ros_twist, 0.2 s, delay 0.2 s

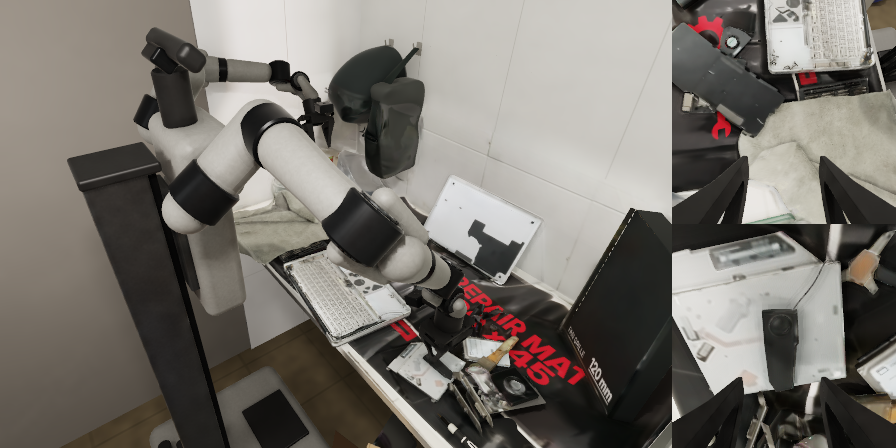R 330 -396 63, 0 0 -100, 100 1 0, 48. L 435 225 300, -10 -52 -85, -98 19 0, 44. Camera -199 -740 802, 48 67 -56, 81 -58 0

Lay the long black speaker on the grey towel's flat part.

right_twist: {linear: {x: 0.002, y: -0.001, z: -0.045}, angular: {x: 0.01, y: 0.01, z: 0.00}}
right_gripper: {position: 0.050}
left_twist: {linear: {x: 0.000, y: 0.000, z: 0.000}, angular: {x: 0.00, y: 0.00, z: 0.00}}
left_gripper: {position: 0.045}
